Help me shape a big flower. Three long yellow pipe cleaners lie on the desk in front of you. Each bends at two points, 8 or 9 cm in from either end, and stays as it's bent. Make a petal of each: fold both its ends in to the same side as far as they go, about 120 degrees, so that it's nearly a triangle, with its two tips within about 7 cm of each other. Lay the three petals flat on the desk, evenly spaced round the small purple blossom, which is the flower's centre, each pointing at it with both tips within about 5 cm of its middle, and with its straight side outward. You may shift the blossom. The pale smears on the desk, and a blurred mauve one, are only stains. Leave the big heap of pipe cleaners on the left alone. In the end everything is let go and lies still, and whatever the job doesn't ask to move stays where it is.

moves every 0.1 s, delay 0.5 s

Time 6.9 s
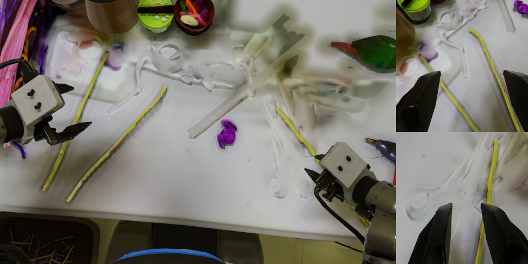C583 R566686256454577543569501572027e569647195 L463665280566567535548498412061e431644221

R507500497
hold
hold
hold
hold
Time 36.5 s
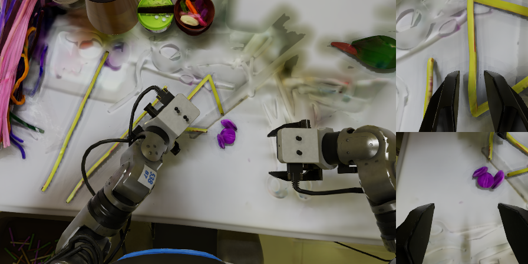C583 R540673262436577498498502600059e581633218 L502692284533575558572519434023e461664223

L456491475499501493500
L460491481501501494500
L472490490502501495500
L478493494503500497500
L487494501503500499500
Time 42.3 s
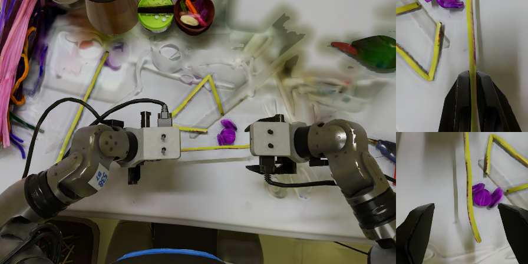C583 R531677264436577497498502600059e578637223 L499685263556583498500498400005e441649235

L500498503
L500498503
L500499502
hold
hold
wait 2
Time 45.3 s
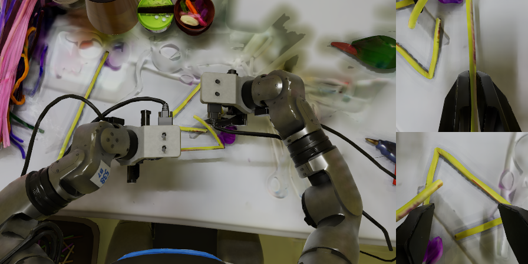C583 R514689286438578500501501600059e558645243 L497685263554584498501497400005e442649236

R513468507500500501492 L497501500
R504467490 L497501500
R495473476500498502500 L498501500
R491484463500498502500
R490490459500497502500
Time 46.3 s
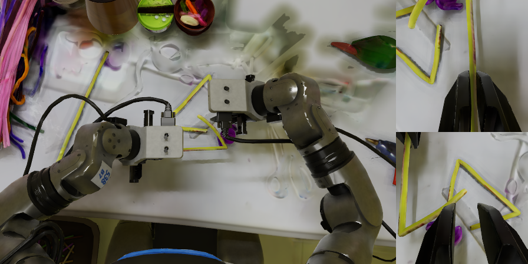C583 R515679276436577495495503600020e565643239 L499685263556583499500499400005e442649236

R501517498
R502512501
R503507500
R503504500
R503503500
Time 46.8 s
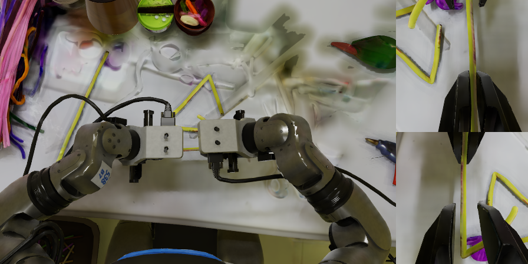C583 R511680265434575494493502600020e568646232 L499685263556583499500498400005e442649236

R503503500
R503502500
R503502500
R502501500
hold
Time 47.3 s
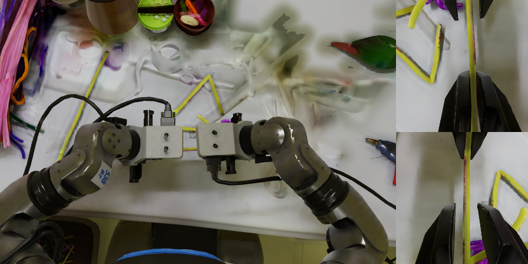C583 R511683264434575494492501600020e567647231 L499685263556583499500498400005e442649236

hold
hold
R500500500500500500480
R500500501500500500480
R500500501500500500491
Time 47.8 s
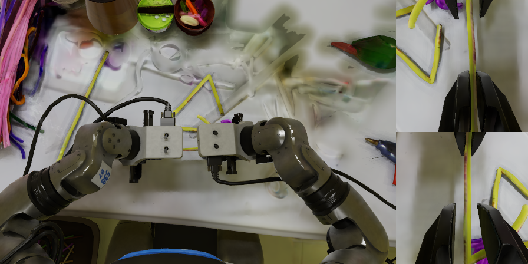C583 R512684264435576494493501600020e568647230 L499685263556583499500498400005e442649236

R500500500500500500495
R500500500500500500495
R500500500500500500495
L500500500500500500540
L500500500500500500540
L500500500500500500540
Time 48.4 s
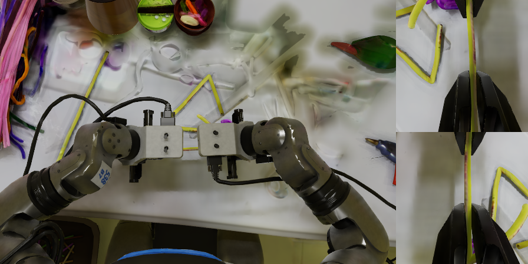C583 R512684264435576494493501600005e568647230 L498685264556583499500499400005e442649236

L500500500500500500527
L500500500500500500514
L500500500500500500505
hold
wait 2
L485500500
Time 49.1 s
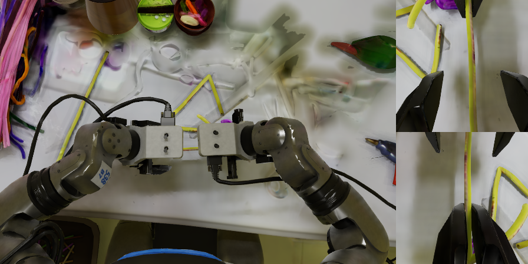C583 R512684264435576494493501600005e568647230 L498685263556583499500498400059e441649235

L471501500
L458500504
L457497508
L467496527502501498500
L479496544502501498500
L502498552
L515503548
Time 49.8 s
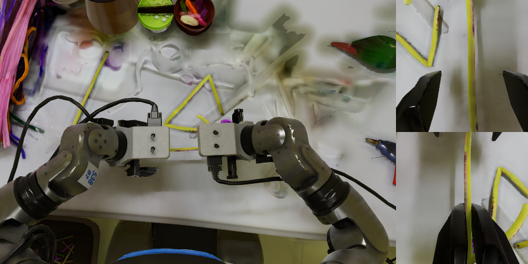C583 R512684264435576494493501600005e568647230 L491686263554584498501497400060e438647233

L531504534
L537505522
L533505509
L525505503
L514507500
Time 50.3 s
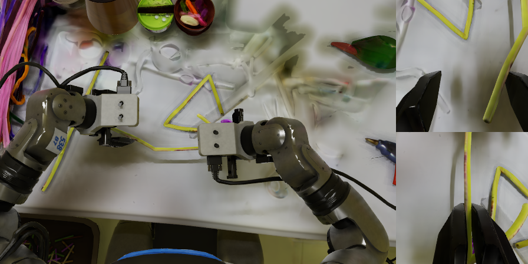C583 R512684265435576495493501600005e568647230 L483684278557582499500499400060e438644236

L510508500
R498499500 L508505500
R497499500 L506502500
R497499500 L506499500
R498499500 L505498499
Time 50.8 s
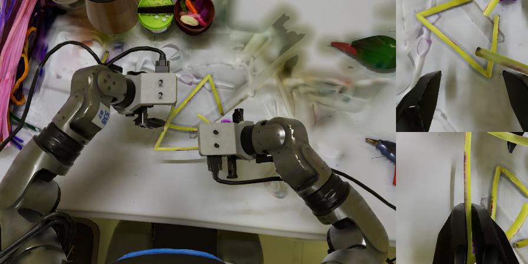C583 R512684265436576495494501600005e568647230 L497687284555583498501497400060e449646246

R498498500 L505498499
R498499500 L506498499
R498499500 L505498500
R498499500 L504498500
L491496504501499499469
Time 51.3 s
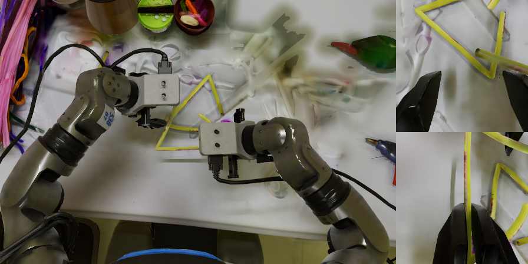C583 R513684265436576495494501600005e568647230 L497689284554584499502497400060e450646246

L478495507500497499469
R508499487497502501496 L464495500501484498480
R521502479494507498496 L450498490500469499500
R532501468491511499496 L448497482501461499500
R535498463491513499496 L451491485503460499500
R534500466492513499496 L449491486503459500500
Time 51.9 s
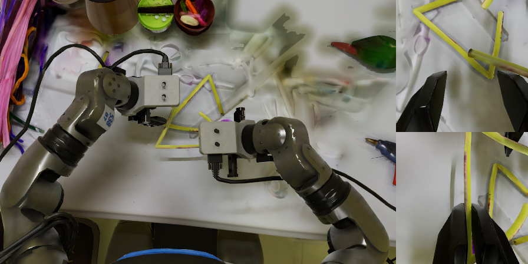C583 R511683265434575495492500600005e569646228 L496688285555583499501498400033e448647242

R527501473494511500496 L446491486503459501500
R517507486497507500496 L446492486503460501500
R510512495499504499496 L446493486503461502500
R505511500 L452494487503467502500
R506509498499502498496 L457496488502471502500
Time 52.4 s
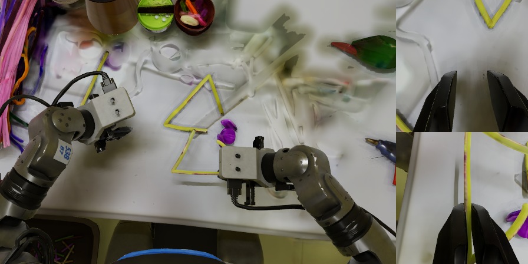C583 R521685251434575493503512599005e574645218 L477690277552583521545495411029e438650228

R506506497498501497496 L468497491501479502500
R506505497498501497496 L476499492500485502500
R506505498498501497496 L484500494499492503500
R506505497498501497496 L491501495499496502500
R505505498 L494501497
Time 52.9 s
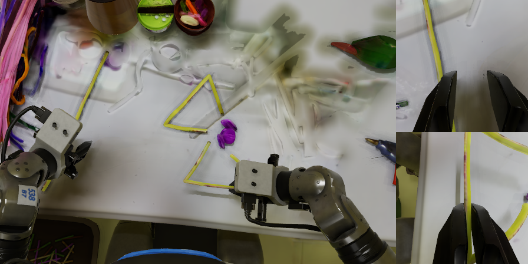C583 R525686247432573496510515598005e576642209 L457689270533582547585496448029e437654209

R503503498 L495502497
R502502499 L496502496
L496502496
L496502497
L497501498
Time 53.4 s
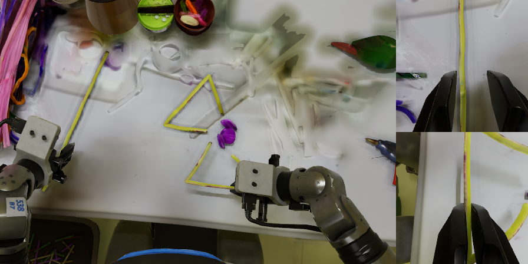C583 R526687247433574496510515598005e576642209 L451688268524581553593497462029e439655205

L498501499
hold
hold
hold
R500508500505502500496 L500509505
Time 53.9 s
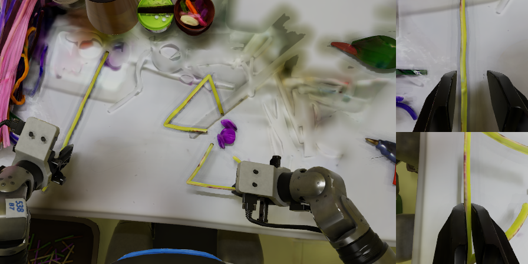C583 R526687246434575495511516598005e576642209 L450688268523582552593498463029e439655205

R499516500510503499496 L501517510500501500500
R498521500509503500496 L502524511
R498521502506501500496 L503525509
R499519501 L503521505
R499516500 L503516503
R498508501 L503509502
R498503501 L503504501
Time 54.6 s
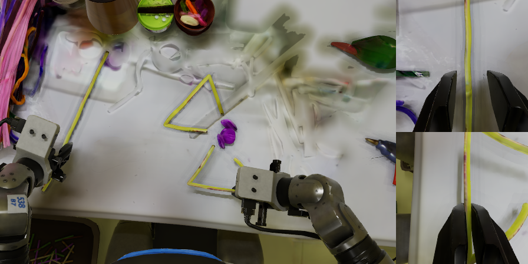C583 R527691245434575501513511599005e576643206 L449692269522582552593498463029e440656205

R498500500 L503503499
R498500500 L503503498
R498500500 L503503499
R498500500 L503503498
L502503498
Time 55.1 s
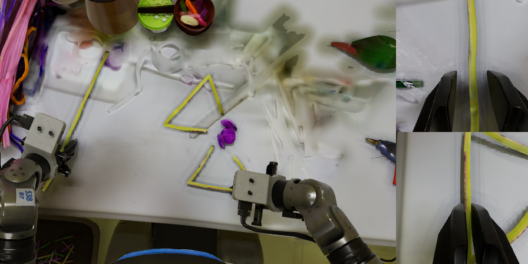C583 R527698246435576504514507599005e574645205 L449698271522582553593499462029e441657206

L502503498
L502503498
R499499501500500500516 L502503498498500499472
R499499501500500500516 L502503497498500499472
R500500500500500500512 L501503497498500500484
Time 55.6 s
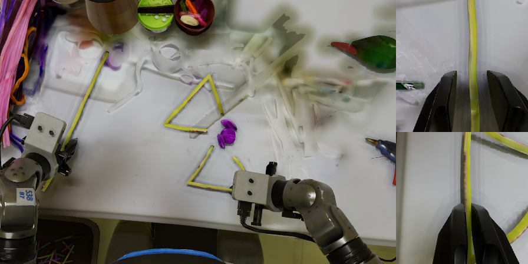C583 R527698246435576504514507599005e574645205 L449698272522582553592499462029e441657206

L500503497499500500494
L500503497498499500495
L500503497498499500495
L499503497
L500502498
L500502498
